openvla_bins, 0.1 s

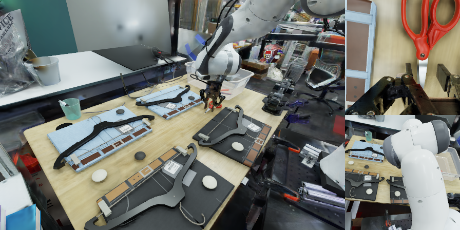R 200 -37 908, -7 83 55, 79 38 -48, 40. Camera 481, 7 -83 -56

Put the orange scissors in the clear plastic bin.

128 128 128 128 128 128 115
